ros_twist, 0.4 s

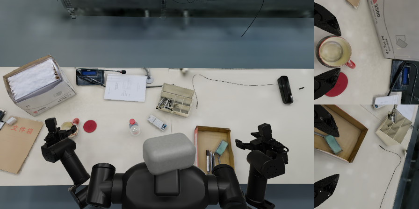R 270 -456 234, 52 19 -83, 37 -93 2, 92. L 355 595 85, 64 11 -76, 17 -99 0, 83. Camera 8 41 1311, 38 -1 -92, 1 -100 2

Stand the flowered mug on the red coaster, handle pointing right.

right_twist: {linear: {x: 0.000, y: 0.000, z: 0.000}, angular: {x: 0.00, y: 0.00, z: 0.00}}
right_gripper: {position: 0.092}
left_twist: {linear: {x: 0.002, y: 0.000, z: 0.015}, angular: {x: 0.01, y: -0.02, z: -0.01}}
left_gripper: {position: 0.043}
